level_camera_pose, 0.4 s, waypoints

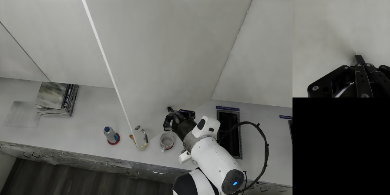R 44 704 343, -39 44 81, -91 -5 -41, 0. Camera 1408, -6 87 50, 100 7 0
R511676336461544581409495459000

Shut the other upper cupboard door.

R500679367466542584407498463000
